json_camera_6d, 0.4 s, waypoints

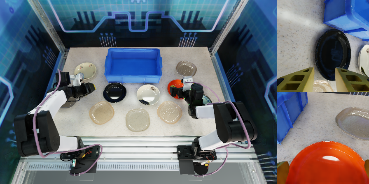R 260 -40 914, -16 -56 81, 98 -18 7, 96. L -267 -15 865, 49 -12 86, 78 -38 -50, 28. Camera 846, 0 -50 -87
{"right": {"position": [0.260, -0.040, 0.914], "rotation": [-0.108, -0.806, -0.583, 0.981, -0.182, 0.070], "gripper": 0.096}, "left": {"position": [-0.267, -0.015, 0.865], "rotation": [-0.388, -0.916, 0.101, 0.777, -0.384, -0.498], "gripper": 0.028}}

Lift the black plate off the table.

{"right": {"position": [0.260, -0.040, 0.914], "rotation": [-0.108, -0.806, -0.583, 0.981, -0.182, 0.070], "gripper": 0.096}, "left": {"position": [-0.248, 0.001, 0.868], "rotation": [-0.369, -0.884, 0.287, 0.731, -0.466, -0.499], "gripper": 0.028}}
